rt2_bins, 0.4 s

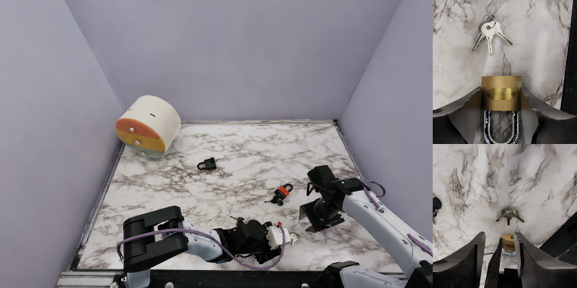R 179 -247 85, 9 -8 -99, -95 -31 -6, 38. L 125 -132 21, 19 -85 -49, -98 -21 -1, 48. Camera -106 35 824, 66 3 -75, 1 -100 -3

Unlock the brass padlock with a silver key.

0 119 136 124 130 125 131 151 129 131 128 129 129 125 246
